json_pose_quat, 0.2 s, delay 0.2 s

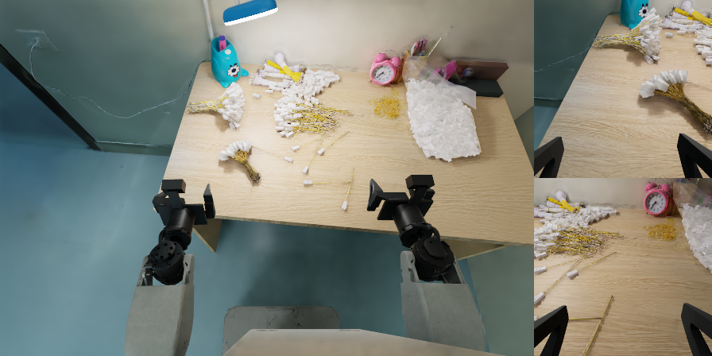R 447 -248 170, 94 -1 -34, -1 -100 -1, 89. L 442 256 151, 92 2 -38, 2 -100 0, 89. Base. Head 0 63. Camera 161 58 762, 45 0 -89, 0 -100 0
{"right": {"position": [0.447, -0.248, 0.170], "rotation": [0.000, -0.819, 0.005, -0.574], "gripper": 0.089}, "left": {"position": [0.442, 0.256, 0.151], "rotation": [0.006, -0.831, -0.008, -0.557], "gripper": 0.089}, "base": [0.000, 0.000, 0.000], "head": [0.000, 1.100]}

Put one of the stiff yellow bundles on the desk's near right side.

{"left": {"rotation": [0.006, -0.830, -0.008, -0.558]}, "base": [0.020, 0.000, 0.000]}
